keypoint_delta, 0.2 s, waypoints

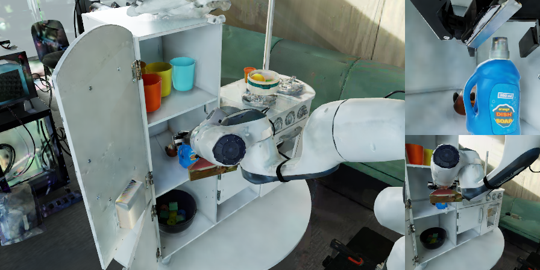R -44 558 869, -30 41 86, 94 0 33, 60. Camera 589, 0 54 84, 100 0 0

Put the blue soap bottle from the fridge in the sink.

R500500500504500501496500498
